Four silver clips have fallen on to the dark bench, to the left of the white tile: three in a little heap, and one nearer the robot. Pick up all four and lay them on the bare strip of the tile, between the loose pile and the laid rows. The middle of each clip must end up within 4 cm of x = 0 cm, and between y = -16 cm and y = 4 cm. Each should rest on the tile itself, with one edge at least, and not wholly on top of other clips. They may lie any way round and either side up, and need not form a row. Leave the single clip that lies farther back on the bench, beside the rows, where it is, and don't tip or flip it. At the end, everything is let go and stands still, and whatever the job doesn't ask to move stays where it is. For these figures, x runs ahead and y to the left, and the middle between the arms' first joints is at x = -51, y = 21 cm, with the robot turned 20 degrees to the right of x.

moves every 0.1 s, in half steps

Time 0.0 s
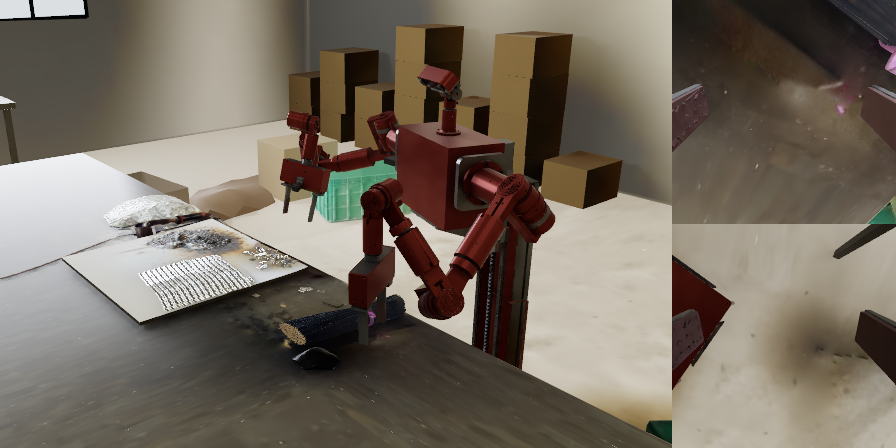C519 R462685798481598488416490554094e474663847 L516684602501600504542496591094e554658589

L499484502500500500460
L499472504500498500460
L490452522500494500460e478454492
L483438541500492500466e467436496
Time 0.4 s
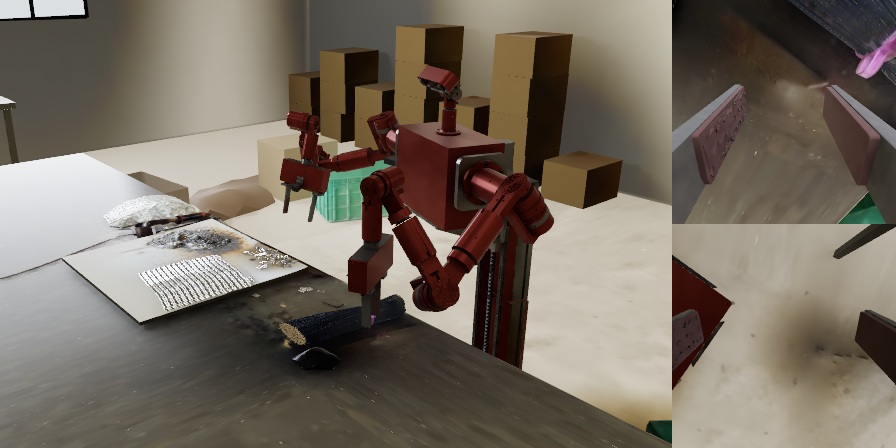C519 R462685798481598488416490554094e474662847 L515675604500600503539497592040e550652590

L469446572498490499480
L455456598498488499493
L449478613500488500500e444458554
L447496619499488502500e455464552
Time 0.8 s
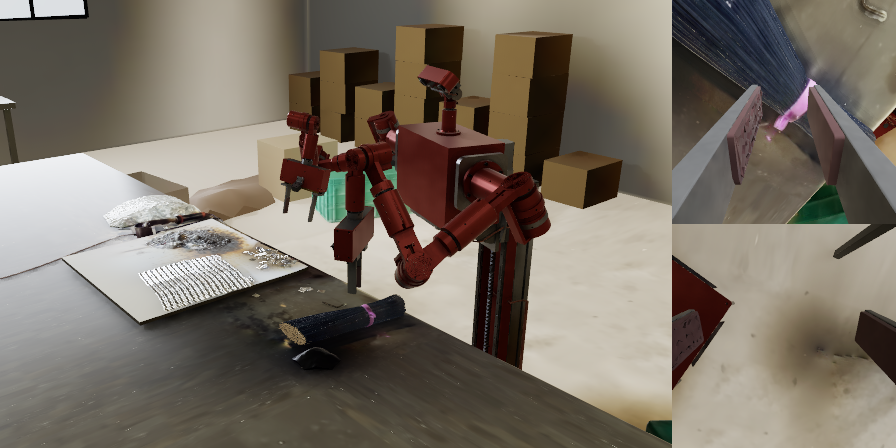C519 R462685798481598488416490554094e474662847 L505668625500600502532498595027e538643600

L448510617497488501500
L449520620498488499500
L450530616500488500500
L450538616500486500500
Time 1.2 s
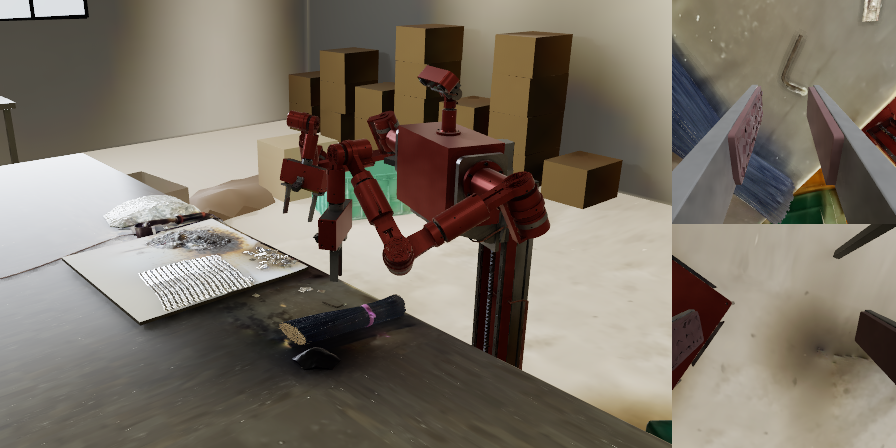C519 R462685798481598488416490554094e474662847 L494672650500600501523499597027e530640616

L457542597498488499500
L465544583498492499500e486500555
L477542556
L488538532
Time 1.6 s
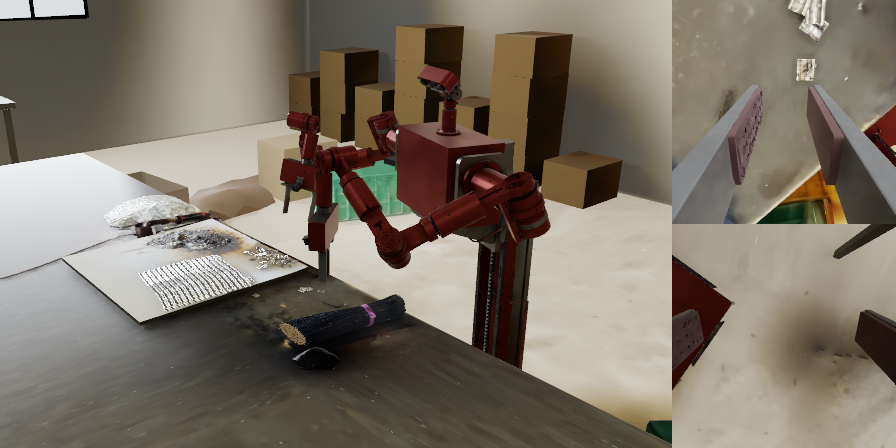C519 R462685798481598488416490554094e474662847 L487681666500600500519500598027e527640627

L497522514
L500508504
L499504502
hold
L502504501
L502504501
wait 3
L497506509
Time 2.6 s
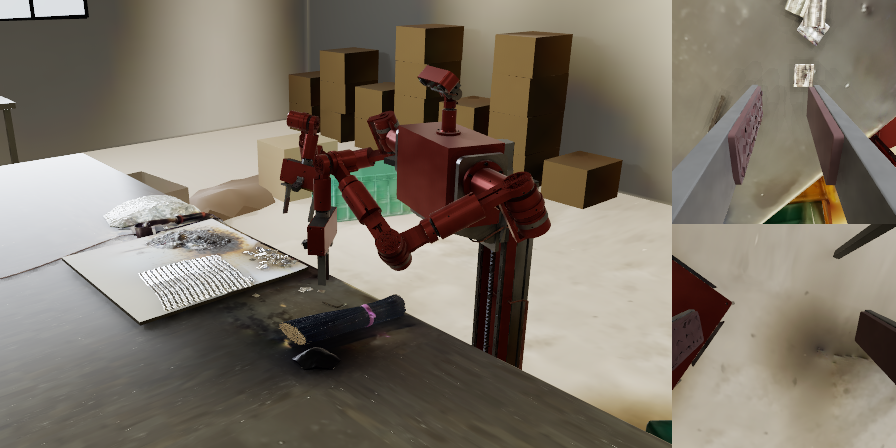C519 R462685798481598488416490554094e474662847 L487683666500600500518500598027e527642628

L496512518
L496522518
L494530517502502501500
L498530510
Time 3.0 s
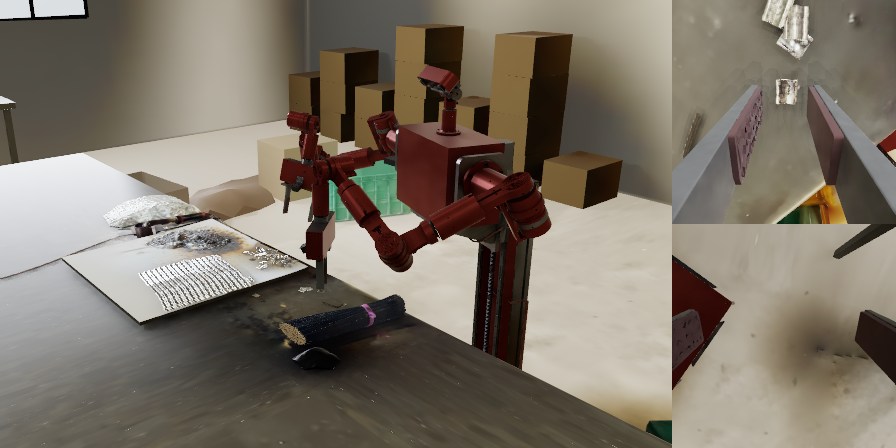C519 R462685798481598488416490554094e474662847 L486688670500600500518500598027e527644630

L501526503
L500520500
L500512500
L500506500
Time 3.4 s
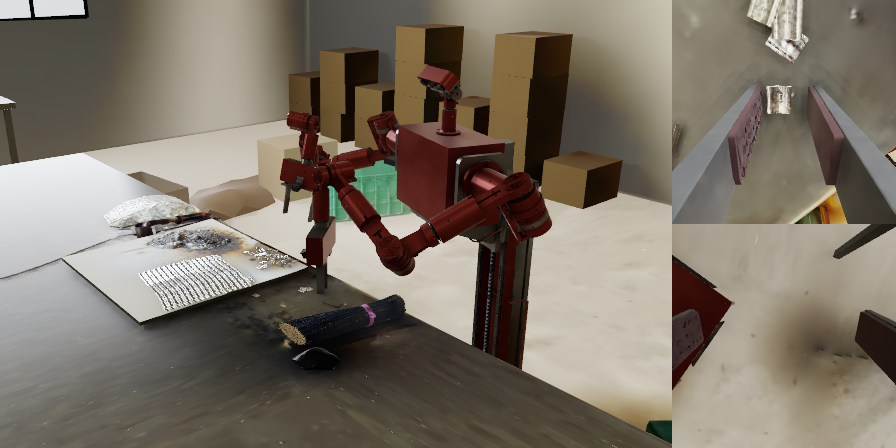C519 R462685798481598488416490554094e474662847 L486691671500600501519499598027e528646630

hold
hold
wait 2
L500504500
L500506500
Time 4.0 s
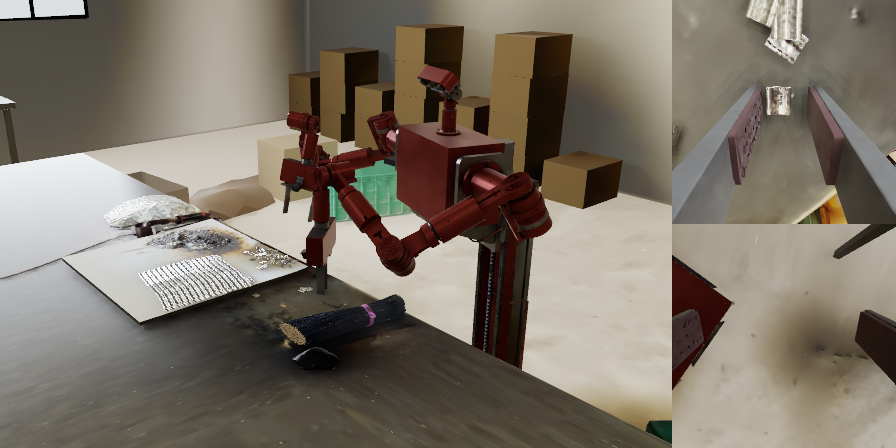C519 R462685798481598488416490554094e474662847 L486692671500600501519499598027e528646630

L500500500
L500500500
L500500500
L502498501
L502496501
hold
L500500500500500500482
L500502500500500500482
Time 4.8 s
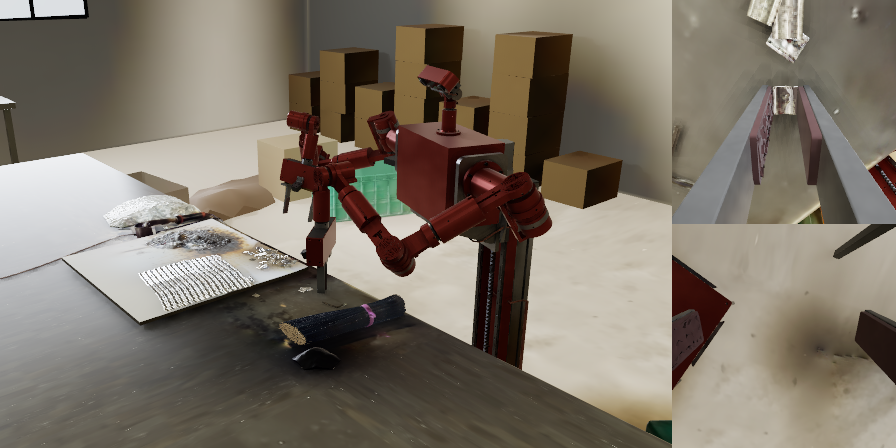C519 R462685798481598488416490554094e474662847 L486692671500600501519499598013e528646630

L500502500500500500494
hold
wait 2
L497488501500500500506
L495474502501502503500
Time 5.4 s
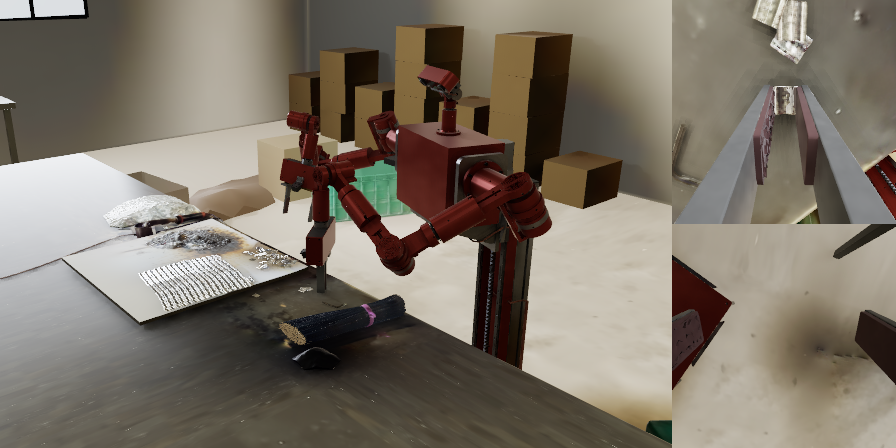C519 R462685798481598488416490554094e474662847 L486690670499600500519500598012e528645630

L477460511503508510500
L460452517503514514500
L431454530506520519500
L411462539507522522500
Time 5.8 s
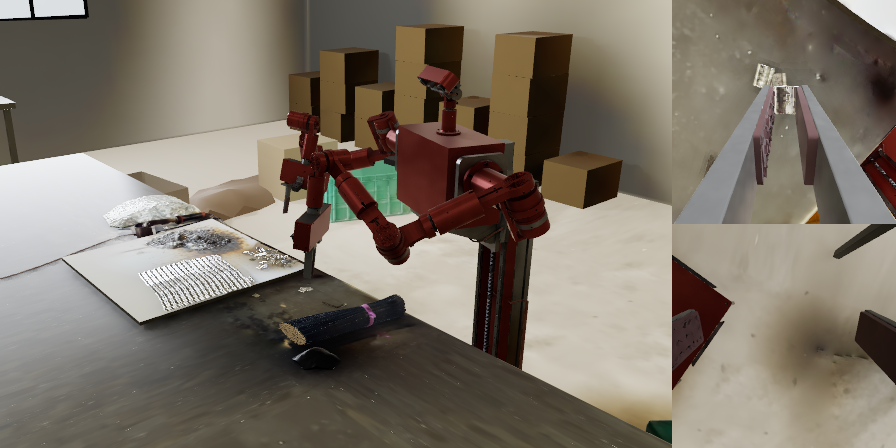C519 R462685798481598488416490554094e474662847 L474681675488599505531499595012e526638632

L403480543507522522500
L400494544507522522500
L418508536506518517500
L436516528504512512500
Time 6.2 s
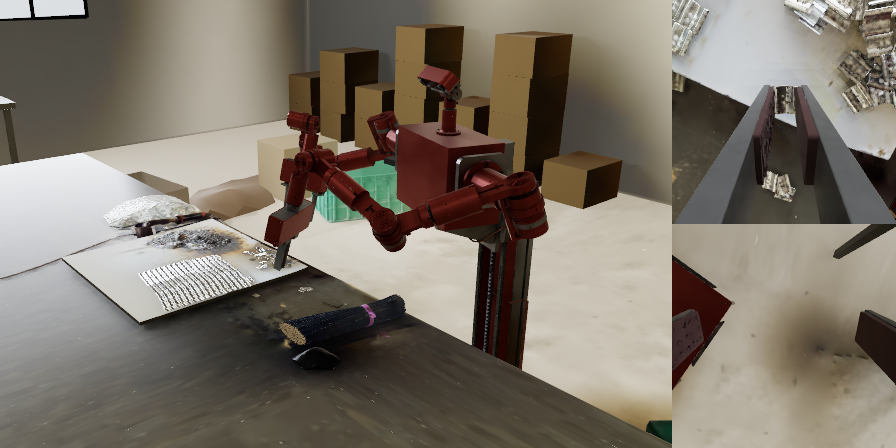C519 R462685798481598488416490554094e474662847 L455681683476596512545500589012e524632638

L461520518502506505500
L484518509
L493510502
hold
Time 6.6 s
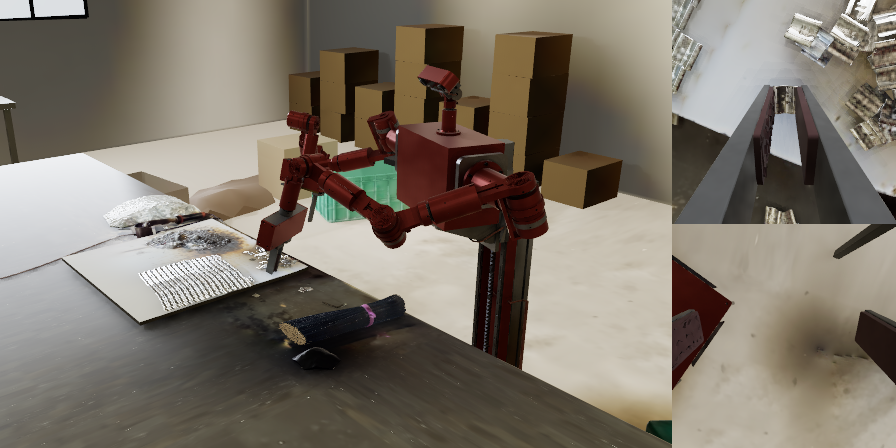C519 R462685798481598488416490554094e474662847 L451684685475596513546500589012e524631640

hold
hold
L500500500499500502514
L500498500500500500510
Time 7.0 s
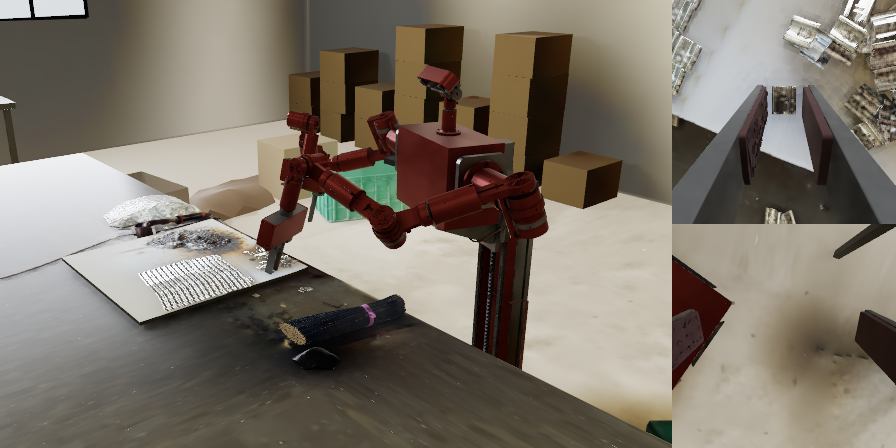C519 R462685798481598488416490554094e474662847 L451683685475596513547500588022e524631641

L503490497501488498500
L508478496501478496500
L516478487501462492500
L524480481502446488500
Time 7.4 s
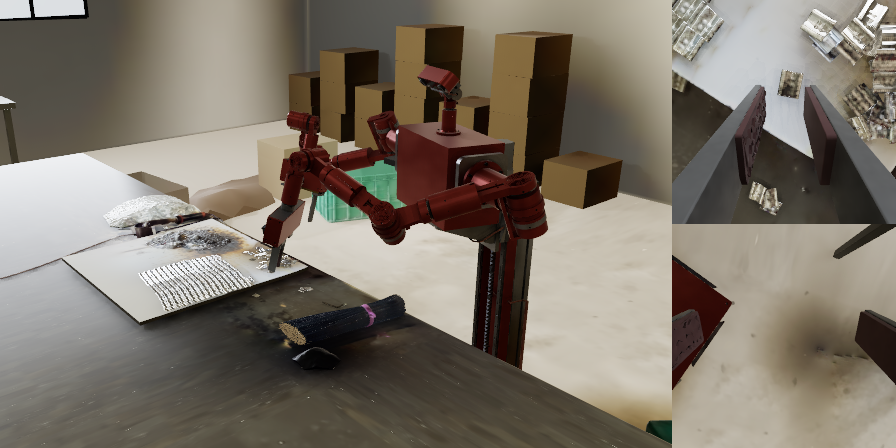C519 R462685798481598488416490554094e474662847 L454680683477597509524497597023e524630642

L527486478502444488500
L531490475502444488500
L531496475502442488500
L531500475502442488500
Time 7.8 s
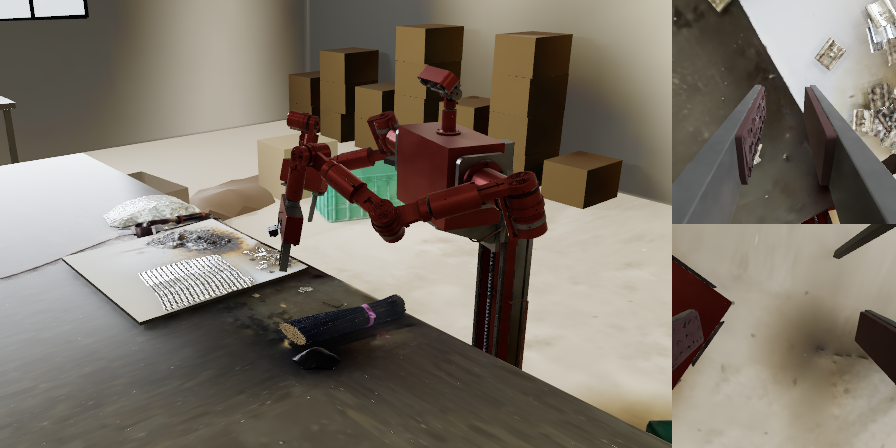C519 R462685798481598488416490554094e474662847 L461678678484599502479495598023e524629642

L531504475504444489500
L530506477503444491500
L530510477502442488500
L530512477502442488500
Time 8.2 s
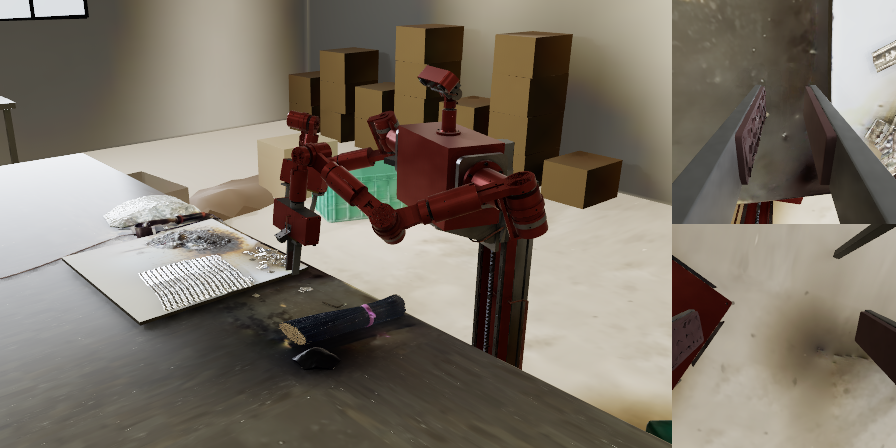C519 R462685798481598488416490554094e474662847 L467680674492600499439496579023e524631641

L527518478502444488500
L525524479502444488500
L518528485503464493500e501514479
L512530490501486496500e503516474
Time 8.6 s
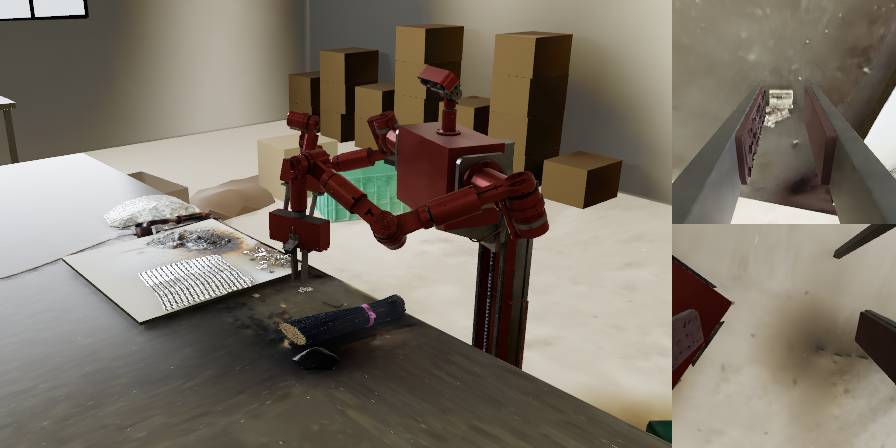C519 R462685798481598488416490554094e474662847 L472685670499600500416499555023e525635639

L508518495
L503504499
hold
hold
L497510501499504502507
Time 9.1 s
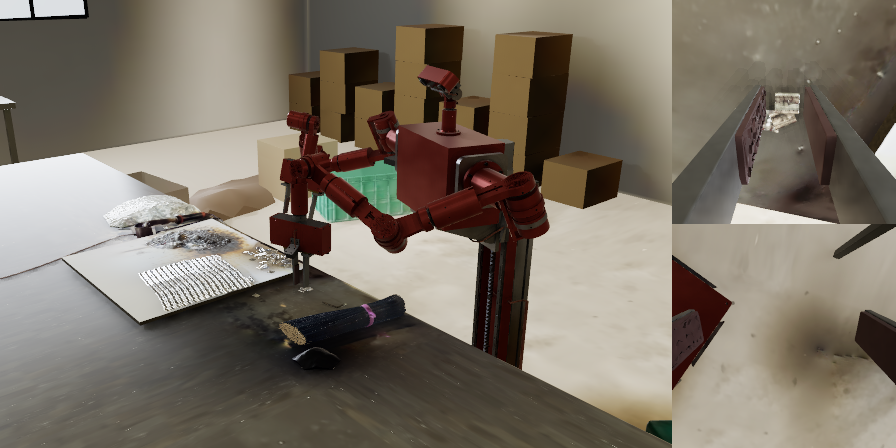C519 R462685798481598488416490554094e474662847 L472687669499600500416500554025e525636638

L497518503499506502507
L499522502
L500522500500504500500
L500516500
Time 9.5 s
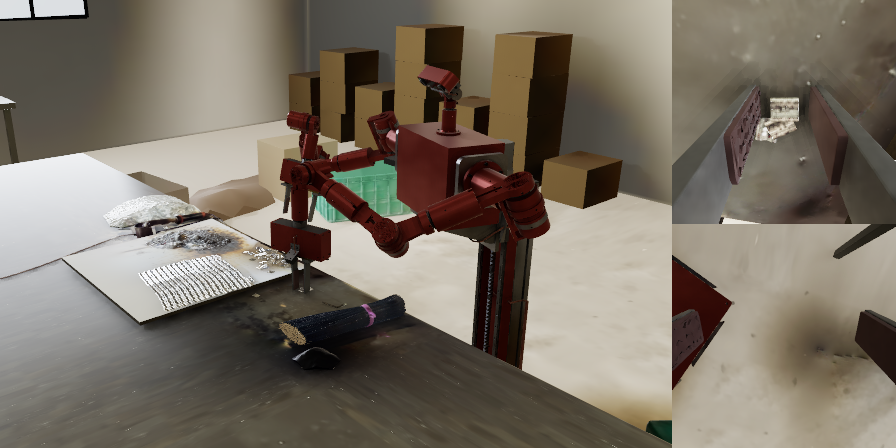C519 R462685798481598488416490554094e474662847 L472691670499600500418499557029e525638637

L500510500
L500504500e499494491
Le499492491
hold
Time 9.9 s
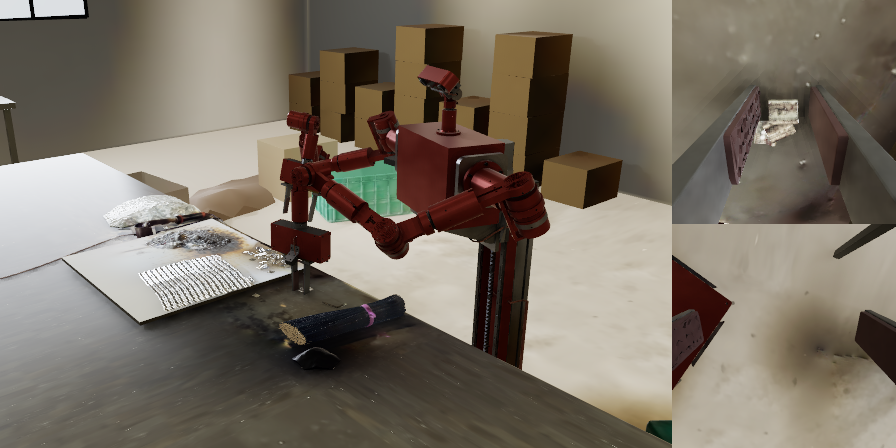C519 R462685798481598488416490554094e474662847 L472691670499600500418499558029e525638637

hold
hold
L500502500500500500482
L500502500500500500482
